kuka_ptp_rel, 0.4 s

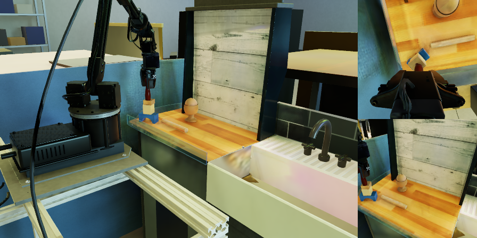R joints 44 30 -5 1 64 51, 285 271 129, 1 0 -100, -15 -99 -1, 40. Camera -203 -542 324, 57 76 -32, 80 -60 0

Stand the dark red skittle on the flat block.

PTP_REL {A1 -0.10, A2 -4.10, A3 -2.93, A4 -0.13, A5 7.17, A6 0.01}
GRIP(41.4)
